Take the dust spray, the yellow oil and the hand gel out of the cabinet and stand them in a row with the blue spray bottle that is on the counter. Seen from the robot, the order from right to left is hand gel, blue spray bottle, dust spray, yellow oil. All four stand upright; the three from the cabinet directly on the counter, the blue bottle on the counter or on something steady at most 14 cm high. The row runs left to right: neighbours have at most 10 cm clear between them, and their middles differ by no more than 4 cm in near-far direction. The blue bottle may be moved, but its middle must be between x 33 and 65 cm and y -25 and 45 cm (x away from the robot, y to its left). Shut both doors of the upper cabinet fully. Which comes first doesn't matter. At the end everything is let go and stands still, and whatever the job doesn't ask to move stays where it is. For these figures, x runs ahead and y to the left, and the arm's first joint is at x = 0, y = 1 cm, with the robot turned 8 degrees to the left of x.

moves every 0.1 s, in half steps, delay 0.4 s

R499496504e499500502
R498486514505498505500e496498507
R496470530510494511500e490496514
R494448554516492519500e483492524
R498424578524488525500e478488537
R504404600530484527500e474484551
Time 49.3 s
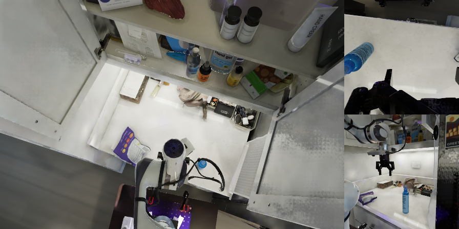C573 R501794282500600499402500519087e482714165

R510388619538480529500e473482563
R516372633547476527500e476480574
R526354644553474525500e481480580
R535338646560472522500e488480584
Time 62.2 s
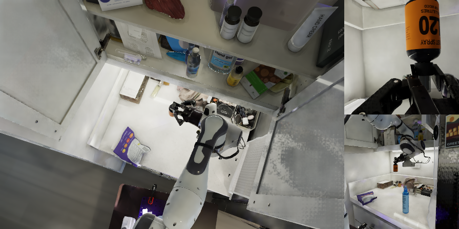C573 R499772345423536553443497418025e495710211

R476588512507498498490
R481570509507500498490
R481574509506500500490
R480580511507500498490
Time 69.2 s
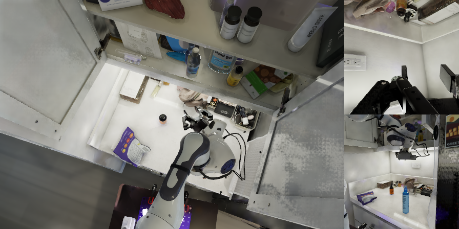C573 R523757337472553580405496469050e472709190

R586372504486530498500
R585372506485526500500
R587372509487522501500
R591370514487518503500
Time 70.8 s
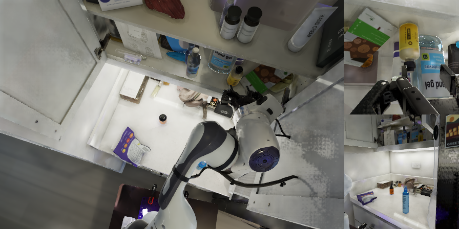C573 R557691334506562578400501506050e485708203

R508498502
hold
hold
R496500499
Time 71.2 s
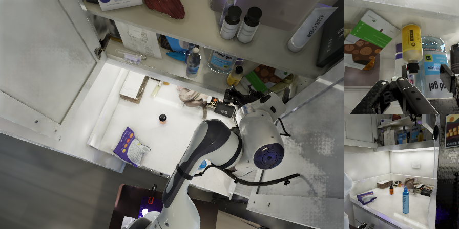C573 R559692334505564577400500507050e487708204

R497502497
R499502498
R499502498
R499502498
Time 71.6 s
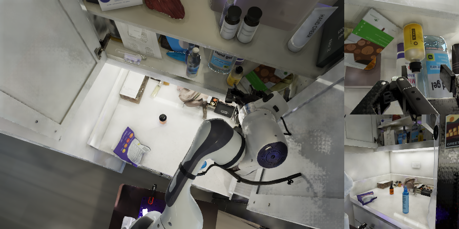C573 R560691335505564577400499507050e489708205

R499502498
R499502498
R499502498
R501512521
R500520546
R502528569
R508528587
R511516573
R514510572
R513502566506500500500
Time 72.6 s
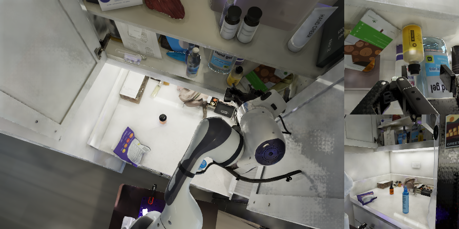C573 R559694338505566575400500507050e490708206

R511500565506500500500
R508496556506498500500
R507496552508498500500
R508494548508498500500
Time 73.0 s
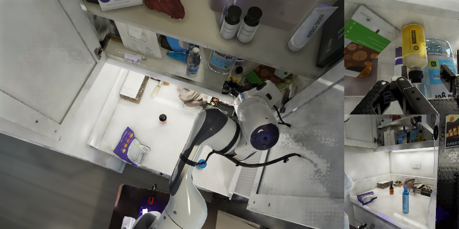C573 R560699346506567574400500508050e494709209

R506496545506500500500
R505496543506500502500
R505496543506500502500
R505494543508498500500
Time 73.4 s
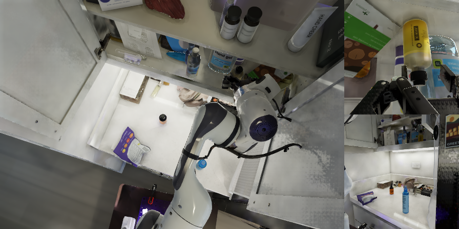C573 R560700351506566574400500507050e497710212

R505496543508498500500
R505494536506498500500
R504494532506500500500
R503490528506500502500
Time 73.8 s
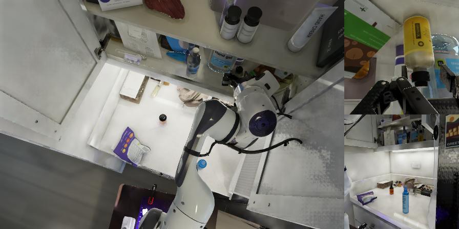C573 R561701354506567574400500508050e500711213

R502490523506500502500
R502490523506498500500
R501492521506498500500
R501494519
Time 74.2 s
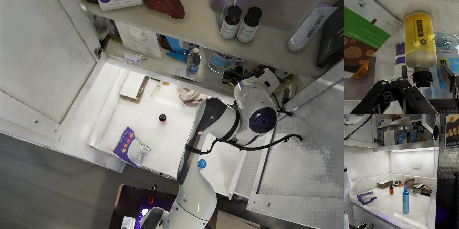C573 R561701356506567574400500508050e501711215

R503498513
R502498507
hold
hold
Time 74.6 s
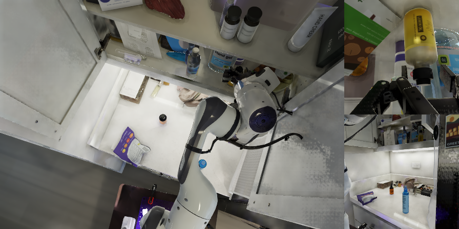C573 R561700357506565576400500507050e502712215

hold
hold
hold
hold
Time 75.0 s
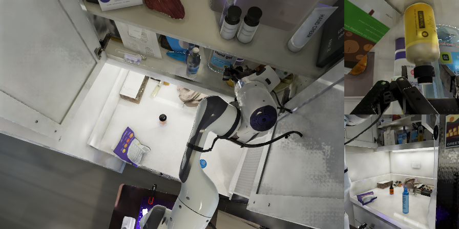C573 R561700359505564576400500507050e503712216

R500500492
R499496487
R501494482
R499494481
R499496481
R498498483
R500500484
R500502484
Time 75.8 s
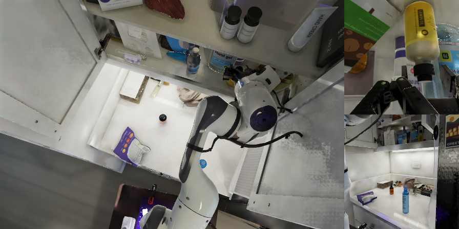C573 R561699358506564577400500507050e503712216

R500502485
R497506487
R494508490
R496508493
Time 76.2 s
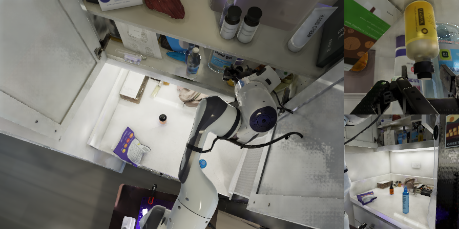C573 R562699358506564577400500508050e502712216

R497506497
R499504498
hold
hold
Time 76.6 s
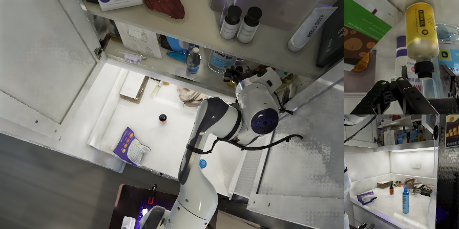C573 R562699356506564577400500507050e502712215

hold
hold
R499498502500500500460
R499498502500500500460
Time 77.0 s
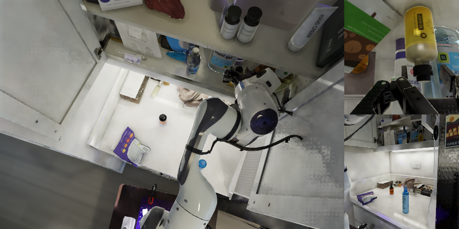C573 R561699356506564576400500507050e501711215

R499498502500500500460
R499498502500500500463
R499498502500500500472
R499498502500500500473
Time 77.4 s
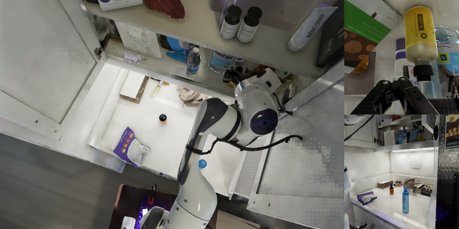C573 R561699356506564576400500507036e501711215

R499498502500500500473
hold
hold
hold
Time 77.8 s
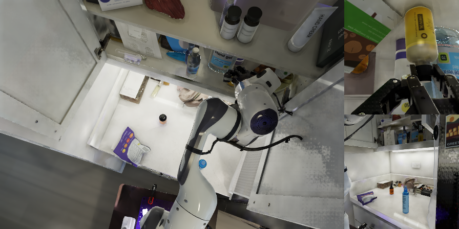C573 R561699356506564576400500507027e501711215

hold
R499484502
R499470502
R501472502
R504478507
R505488512
R507494514
R505494514
R505494514
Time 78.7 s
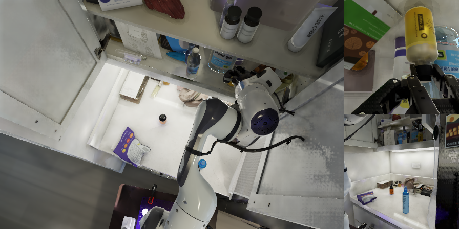C573 R561696354506565576400502506027e501711215

R503494511
R502496509
R501496504
hold
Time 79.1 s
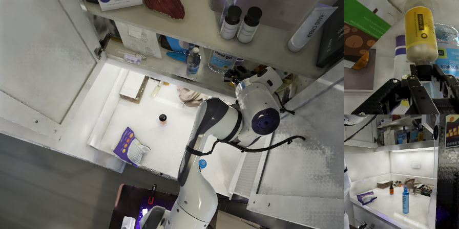C573 R561696355506565576400501507027e502712215

hold
hold
hold
hold
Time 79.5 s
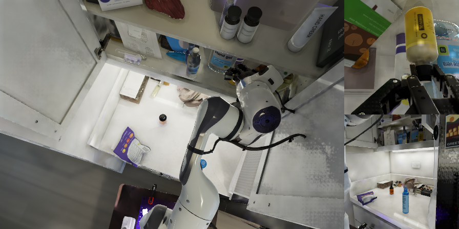C573 R562696356505564576400500507027e503712216

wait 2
R489502470
R481502441
R478504434
R474506412
R472510397
R470514388
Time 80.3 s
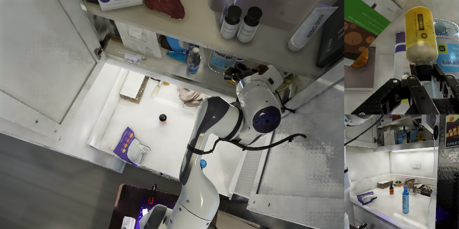C573 R560695356505564577400499507027e502712215

R464524387
R460534388499500496490
R456540395499498496490
R450558416501494496490
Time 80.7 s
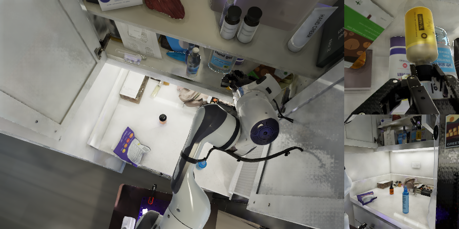C573 R556693346504564577400498506027e493709209

R444572437502490499490
R439584457502486499490
R455568467502490499490
R457566476505490497490
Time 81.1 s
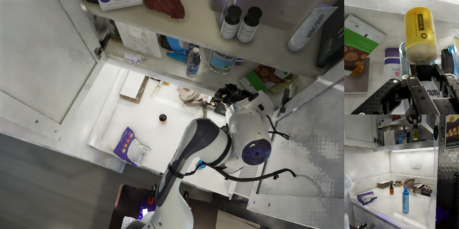C573 R549696334503565576400499505027e480708201

R457566484507488496490
R451570489509486496490
R463558490509490496490
R463558490509490496490
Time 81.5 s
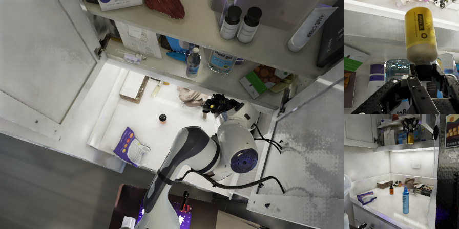C573 R540707330498567574400498498027e471709196

R461560492509490496490
R455568492511488497490
R465556493511492497490
R465560493509492496490
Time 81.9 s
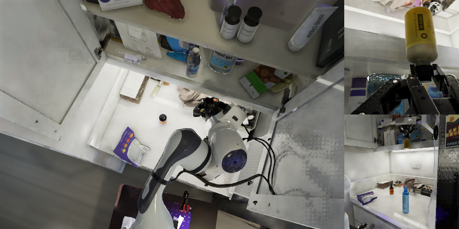C573 R532717331492568573400498491027e467710193

R460562493509490496490
R453568496509488496490
R466556495509492496490
R466558497509492496490
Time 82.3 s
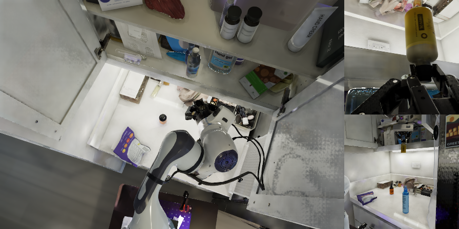C573 R524726332487567573401498484027e464711190

R463562498509492496490
R456570501509490496490
R467558499509492496490
R469560500509492496490
